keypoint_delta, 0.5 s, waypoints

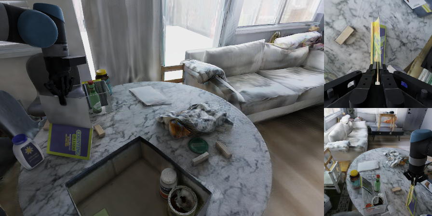R -357 340 537, -4 97 -23, -16 -23 -96, 3. Camera 562, 0 57 82, 100 -1 0

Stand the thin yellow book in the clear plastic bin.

R500441505500498489501499498
